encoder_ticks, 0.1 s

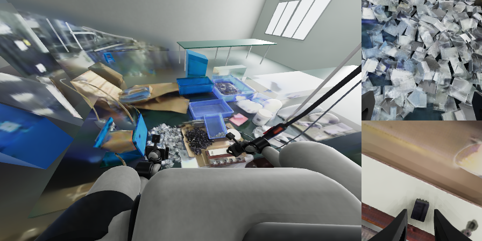R joints 20 56 0 -123 20 54 -26, 403 -282 40, 30 24 -92, 53 -85 -5, 24. L joints 48 24 3 -148 7 45 -1, 387 191 104, 76 -7 -65, -9 -100 0, 89. Torso joints 706. Base. Camera 62 60 694, 70 0 -72, 0 -100 0
2275,2686,2044,648,2270,2667,1749,24,2599,2322,2088,364,2131,2559,2041,89,706,0,0,2048

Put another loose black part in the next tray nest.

2317,2646,2092,624,2291,2672,1808,24,2599,2322,2088,364,2131,2559,2041,89,706,0,0,2048
